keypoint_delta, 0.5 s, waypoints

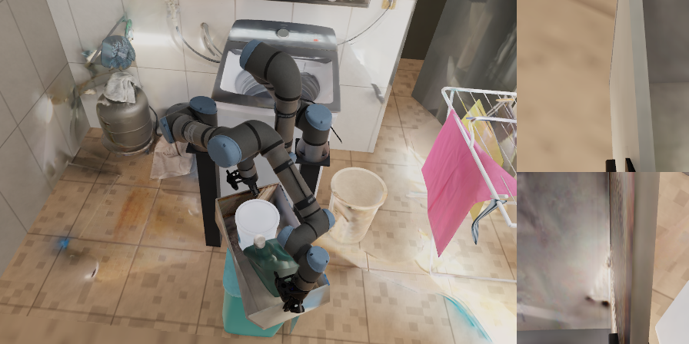R 34 1418 1200, 22 97 8, -38 1 93, 9. L 155 1415 643, -26 96 -13, -37 2 93, 9. Camera 2103, 3 73 69, 100 -4 0

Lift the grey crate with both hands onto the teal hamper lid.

R500500500509499478491500522 L500500500491501522508499479
